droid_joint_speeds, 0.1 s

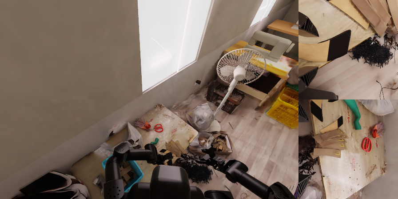R joints 15 -89 19 -119 -65 10 5, 410 -295 234, 57 47 -67, 64 -77 0, 88. L joints -65 21 -105 -88 65 45 5, 364 -40 47, 11 -36 -93, -96 -28 0, 56. Camera -62 69 1410, 66 4 -75, 6 -100 0

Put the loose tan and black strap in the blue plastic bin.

[0.00, 0.00, 0.00, 0.00, 0.00, 0.00, 0.00, 0.07, 0.02, -0.05, 0.00, 0.08, -0.01, -0.02, -0.02, 0.40]
